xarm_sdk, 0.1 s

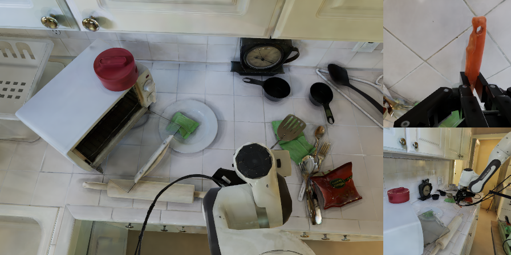R 473 -192 74, 20 -24 -95, 75 66 0, 14. Camera 261 16 887, 41 -3 -91, -8 -100 -1
arm.set_servo_cartesian([473.0, -192.5, 73.7, -179.8, 18.2, 131.2])
arm.set_gripper_position(138)

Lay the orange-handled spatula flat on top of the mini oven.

arm.set_servo_cartesian([474.7, -167.3, 128.2, -180.1, 18.7, 133.6])
arm.set_gripper_position(0)
